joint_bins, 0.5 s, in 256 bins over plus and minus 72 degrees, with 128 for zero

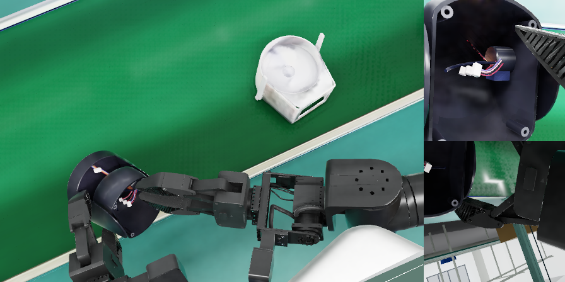R joints -28 -49 78 -122 35 13 -8, 349 88 239, 52 84 -14, 36 -7 93, 26. L joints -20 63 -76 -145 -16 72 10, 376 179 160, 80 -16 -58, -60 -7 -80, 82. Camera 183 50 1055, 23 -11 -97, -42 -91 0

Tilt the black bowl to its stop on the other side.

122 137 126 135 119 127 139 0 128 128 128 128 128 128 128 113
